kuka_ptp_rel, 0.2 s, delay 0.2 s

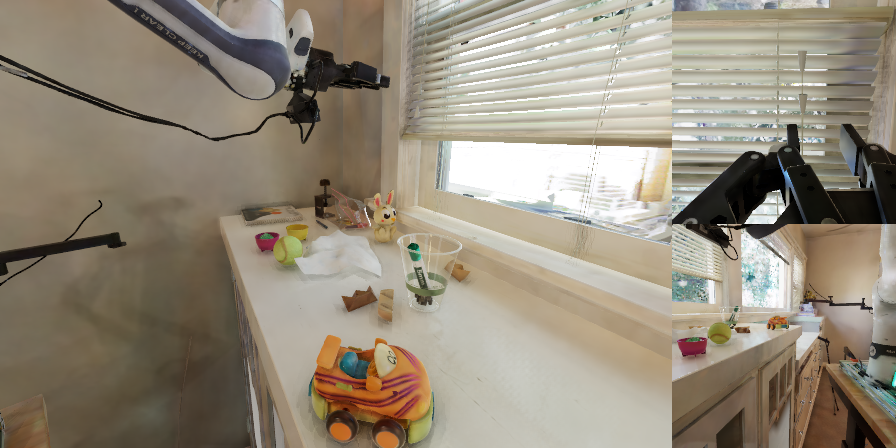R joints -16 1 20 -108 -114 152 120, 752 6 373, 93 -36 -12, 36 93 -1, 36. Camera 185 -462 281, 66 70 -28, 73 -69 -1

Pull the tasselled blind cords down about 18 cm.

PTP_REL {A1 -0.13, A2 -0.02, A3 0.14, A4 -0.02, A5 0.00, A6 0.00, A7 0.00}
GRIP(36.3)
